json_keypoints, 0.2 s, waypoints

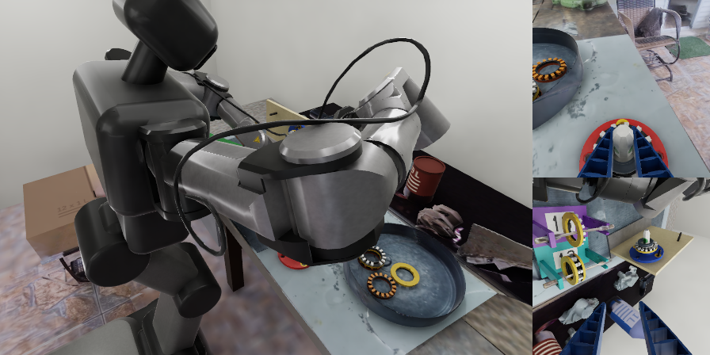R 393 -187 252, 25 69 -68, -5 71 70, 33. L 237 -246 52, -19 -89 -41, -98 20 0, 17. Camera -111 -650 659, 42 67 -62, 84 -54 0
{"right": {"points": [362.4, -269.3, 333.4, 393.8, -205.6, 233.1, 391.4, -167.8, 270.5]}, "left": {"points": [259.9, -138.7, 100.7, 219.3, -242.1, 51.6, 255.5, -249.6, 51.5]}}

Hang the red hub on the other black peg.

{"right": {"points": [362.6, -269.3, 333.5, 394.0, -206.1, 232.7, 391.6, -167.5, 270.9]}, "left": {"points": [260.2, -138.1, 121.7, 227.5, -243.0, 72.3, 247.1, -247.1, 72.1]}}
